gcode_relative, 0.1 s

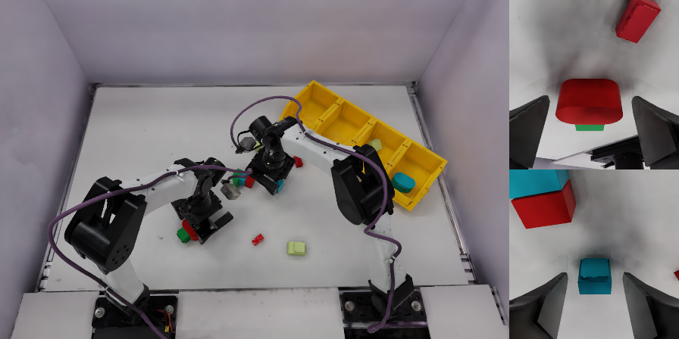R 348 -57 28, 8 13 -99, 83 -56 -1, 58. L 216 177 22, -1 0 -100, -76 -65 0, 90. Camera -149 25 952, 51 -2 -86, -2 -100 1

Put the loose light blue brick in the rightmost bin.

T1 G91 G1 X0.0 Y0.0 Z0.0 A0.0 B0.0 C0.0 S16.5
T2 G91 G1 X-0.5 Y1.5 Z4.7 A0.3 B-0.5 C0.0 S89.9
